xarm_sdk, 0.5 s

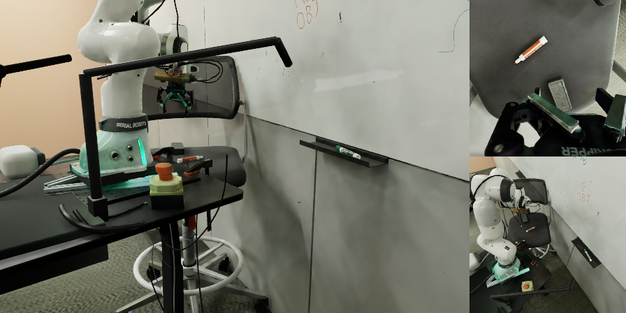R 365 341 108, -3 8 -100, -69 72 8, 89. Camera -445 -1053 385, 60 75 -28, 78 -63 0
arm.set_servo_cartesian([365.0, 341.0, 107.5, 175.4, 2.2, -136.3])
arm.set_gripper_position(850)

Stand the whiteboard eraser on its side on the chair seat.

arm.set_servo_cartesian([396.8, 391.3, 17.1, 180.0, 10.0, -116.1])
